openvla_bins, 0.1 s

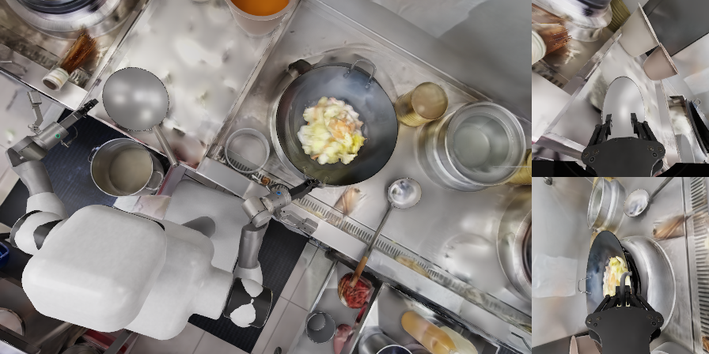R 173 23 959, 78 -30 54, -29 60 75, 9. L -636 -273 1022, 49 -74 47, 74 7 -67, 35. Camera 1181, 9 -8 -99

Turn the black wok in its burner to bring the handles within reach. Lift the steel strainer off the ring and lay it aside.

131 131 128 128 126 125 0 141 129 128 130 125 137 124
